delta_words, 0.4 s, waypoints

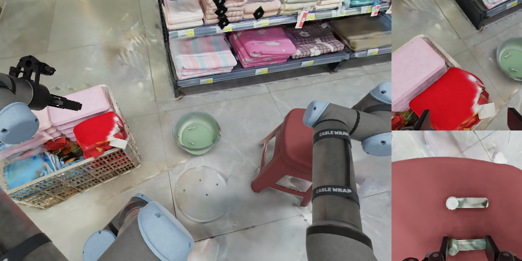R 511 740 356, 0 100 0, -32 0 -95, 45. L -422 567 423, 14 88 46, 96 0 -28, 87. Camera 1171, 0 87 49, 100 0 0

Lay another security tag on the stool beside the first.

R up 1 tipaway 0 open 14
